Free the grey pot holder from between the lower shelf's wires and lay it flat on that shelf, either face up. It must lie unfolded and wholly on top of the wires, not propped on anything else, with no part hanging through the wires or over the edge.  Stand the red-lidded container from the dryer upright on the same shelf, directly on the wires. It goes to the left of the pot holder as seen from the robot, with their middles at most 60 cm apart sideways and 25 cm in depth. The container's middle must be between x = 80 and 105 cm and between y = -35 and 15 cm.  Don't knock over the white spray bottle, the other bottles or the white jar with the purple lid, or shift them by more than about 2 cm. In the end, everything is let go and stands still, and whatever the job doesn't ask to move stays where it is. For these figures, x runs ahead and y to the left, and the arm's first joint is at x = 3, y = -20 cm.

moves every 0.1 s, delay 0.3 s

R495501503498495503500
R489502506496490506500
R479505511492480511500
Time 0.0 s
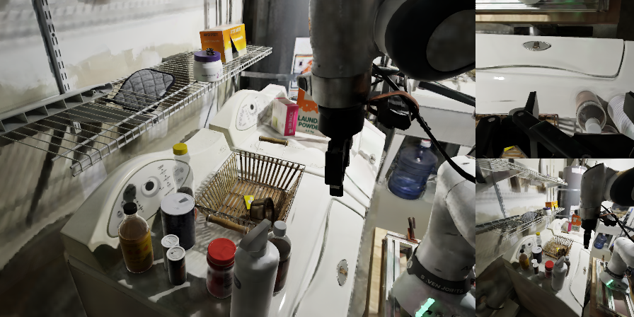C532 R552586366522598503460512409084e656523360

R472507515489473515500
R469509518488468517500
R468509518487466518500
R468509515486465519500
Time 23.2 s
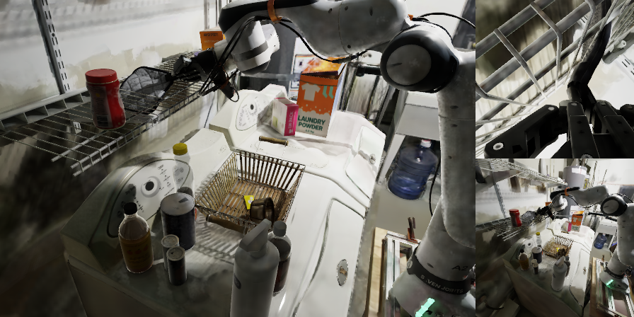C532 R448574484409540506467436430005e589533402

R503466498481501510496
R504457499477500513496
R503452499475500514496
R502452497475502515496
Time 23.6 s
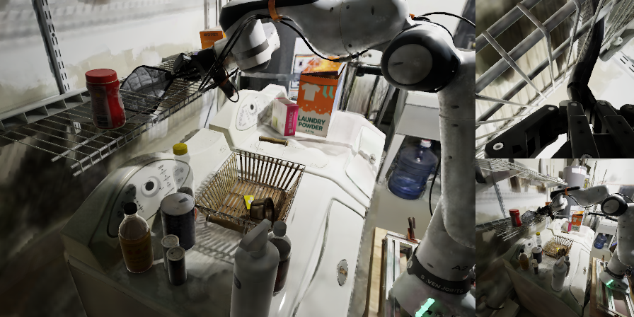C532 R448572484408540504467431435005e590532402

R500453495476504516496
R500454492476506516496
R501456490476507516496
R504463490477507516496
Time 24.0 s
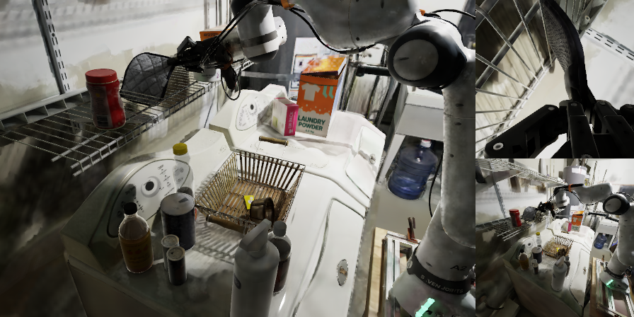C532 R450561484405530500474415453005e593530402

R506470492477508515496
R507496491480510513496
R507519490483512511496
R506523491489510508496
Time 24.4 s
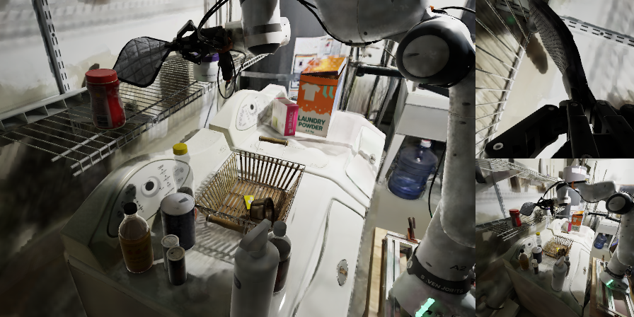C532 R450549482401515501485404475005e595529400

R507532495495508504496
R508534501500508502496
R508525504501506501496
R510523510506504497496
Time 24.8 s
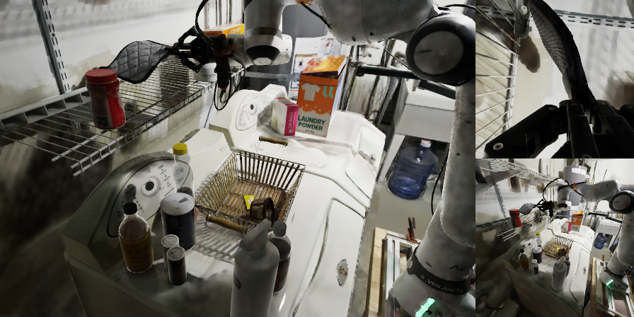C532 R450553479401507509492401492005e597527398

R510518515509503494496
R510515519511502494496
R509515519512501492496
R507515517513501491496
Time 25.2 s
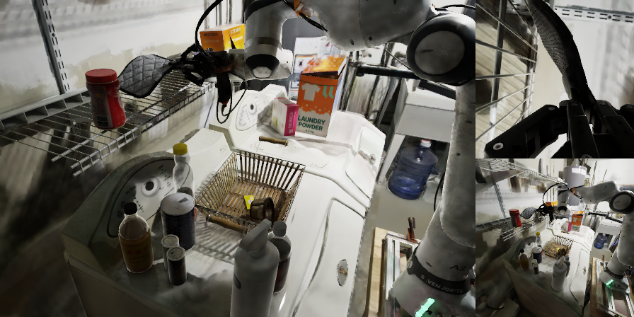C532 R452563480401509513490401490005e597527398

R504514515512501491496
R501512512510500493496
R499511510509500494496
R499511510509500494496
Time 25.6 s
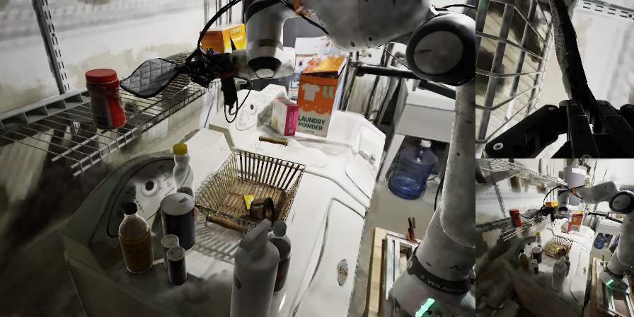C532 R456567484403516516481404479005e597527398

R498511510510500493496
R498511510510500493496
R497510509509501494496
R496507508507501496496
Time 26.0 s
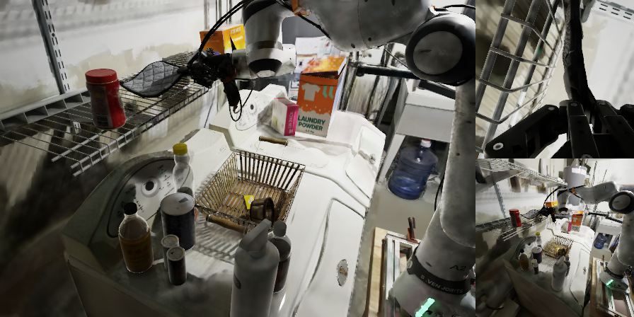C532 R457570485404521517474408471005e597527398

R495505507504501498496
R494503507503500499496
R494503507
R494503507
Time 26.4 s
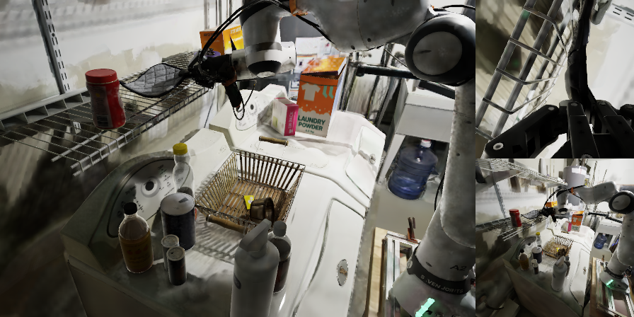C532 R458572486405526519469412465005e597527398

R494502507
R494501506
R494500505
R496499504
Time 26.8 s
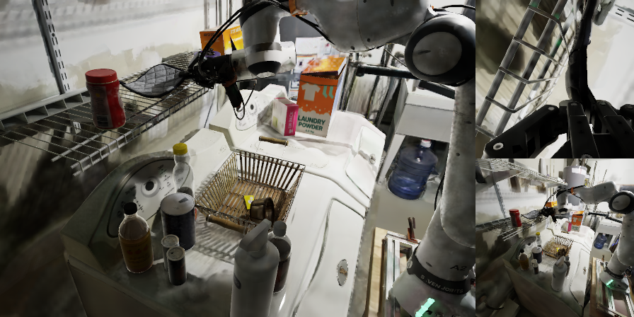C532 R458572486405526519468412464005e597527398

R498499502
hold
hold
hold
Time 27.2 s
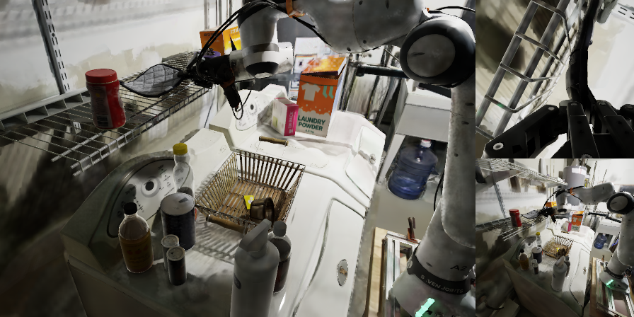C532 R457573488405526519468413463005e595528399

hold
R501499499500501500514
R501499499500501500514
R501499499500501500513
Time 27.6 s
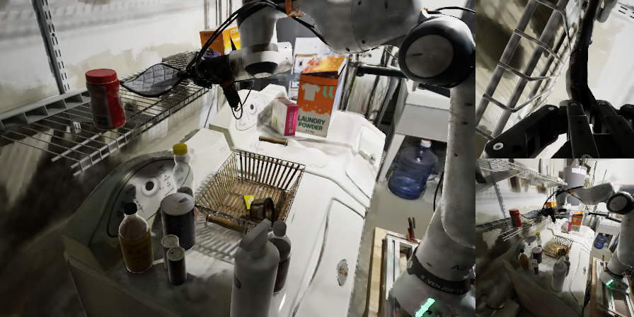C532 R456573488405526519468413462005e595528399

R501499499500500500511
hold
hold
hold
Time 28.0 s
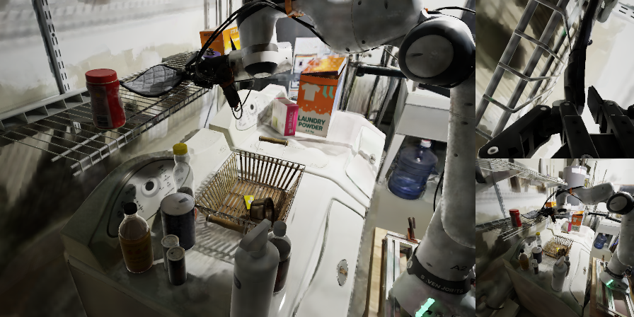C532 R456573488405526520468413462018e595528399

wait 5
R507499498
R512499497
R525499494
R536499490
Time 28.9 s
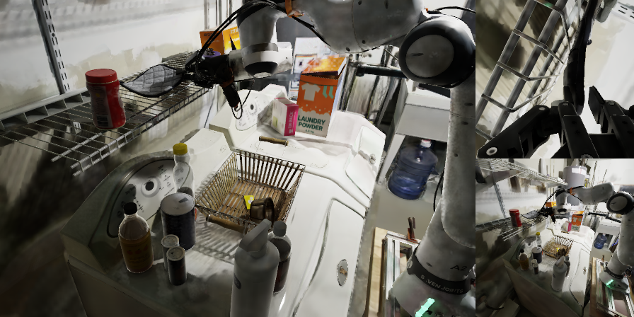C532 R456572488405526520468413462019e595528399

R545493487502500497528
R547488485505499495528
R543486483507498494526
R546483482511498490540
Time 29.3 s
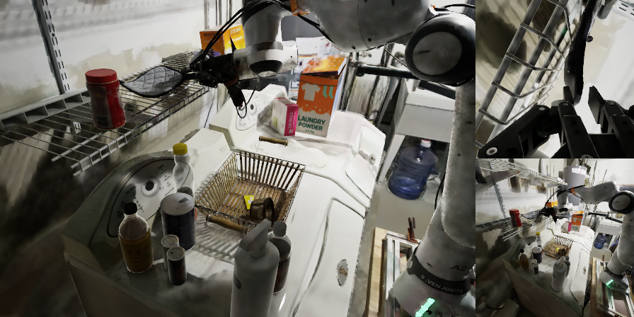C532 R461571488406526521467413462020e598526397

R551480481514498486540
R540487484510499488537
R527494486504499492527
R515504490500499496518
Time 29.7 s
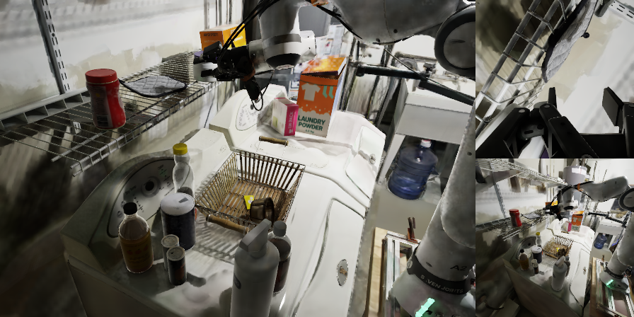C532 R473565486408530524462419454053e607522391

R508511494499499496510
R504512497499499497500
R503510498
R502506499
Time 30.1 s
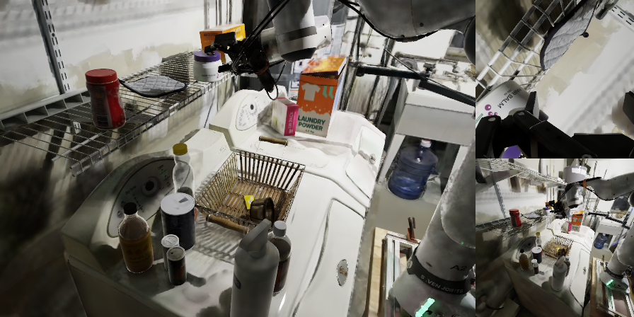C532 R480560483409533526458425448084e614519386

R501502499
hold
hold
R500498499
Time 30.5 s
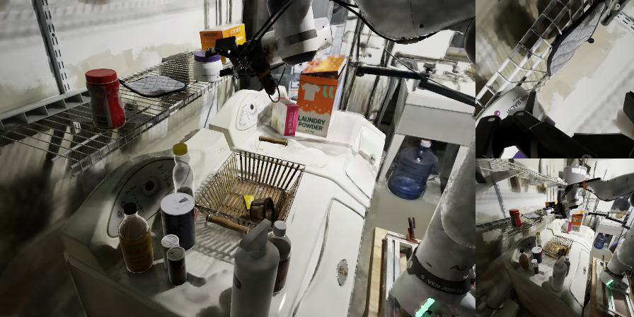C532 R481563483410535525456426448085e614519386

R500498499
R499498498
R499499498
R499499498
hold
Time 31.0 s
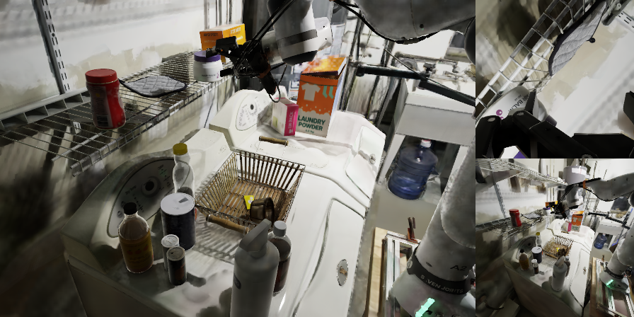C532 R481563483410536525456426449085e614519386

hold
hold
hold
hold
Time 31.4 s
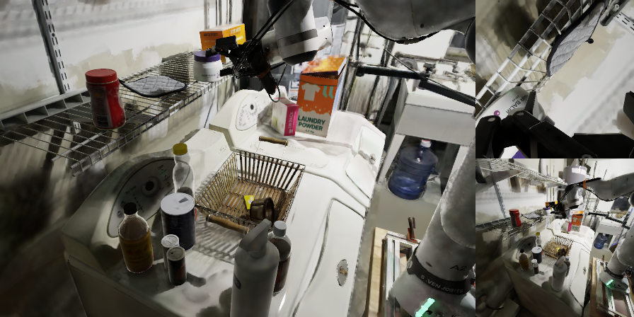C532 R481562483410535525457426448085e614519386

hold
hold
hold
hold
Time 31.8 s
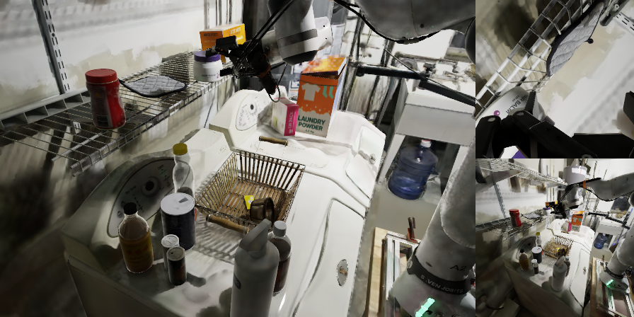C532 R481562483410535525457426448085e614519386

hold
hold
hold
hold
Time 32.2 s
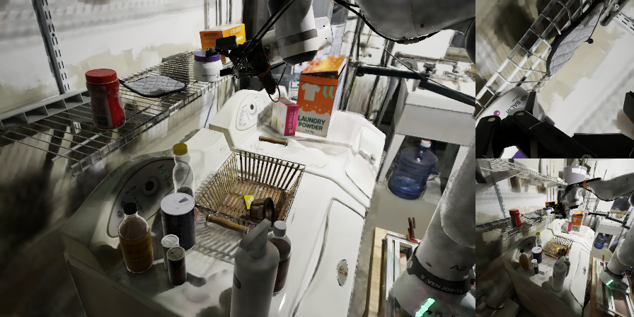C532 R481562483410535525457426448085e614519386

hold
hold
hold
hold
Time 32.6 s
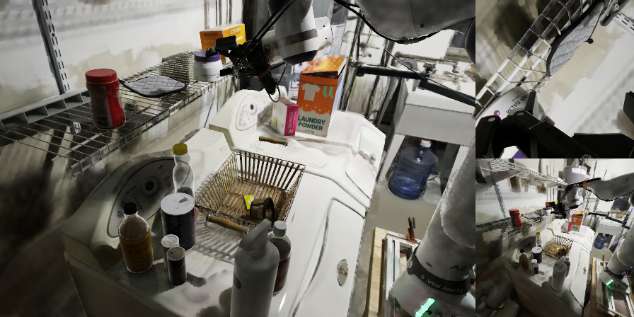C532 R481562483410535525457426448085e614519386

done
